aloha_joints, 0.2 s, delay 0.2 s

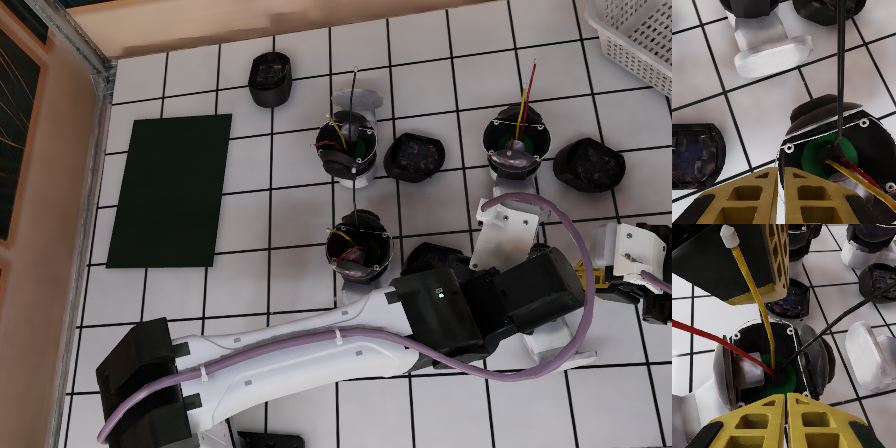R joints 9 67 38 -32 -53 -63, 226 -138 140, 18 83 -53, 98 -13 13, 0. L joints -67 100 78 -41 -26 -47, 228 -48 138, 57 -20 -80, -27 -96 4, 0. Camera -10 -20 877, 36 22 -91, 8 -98 -20
[-1.167, 1.739, 1.353, -0.720, -0.460, -0.812, 0.00, 0.160, 1.163, 0.672, -0.557, -0.917, -1.101, 0.00]

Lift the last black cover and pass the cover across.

[-1.166, 1.744, 1.361, -0.718, -0.460, -0.812, 0.00, 0.162, 1.163, 0.671, -0.557, -0.917, -1.101, 0.00]
